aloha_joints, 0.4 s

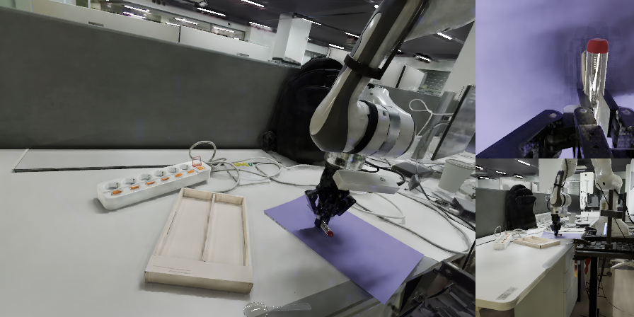R joints -21 24 0 -146 5 169 -8, 402 -163 20, -2 1 -100, 33 95 0, 14. Camera 67 318 359, 80 -47 -36, -44 -88 17
[-0.362, 0.418, -0.003, -2.550, 0.092, 2.952, -0.133, 0.16]

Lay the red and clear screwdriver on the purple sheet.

[-0.363, 0.422, -0.002, -2.550, 0.092, 2.959, -0.134, 0.06]
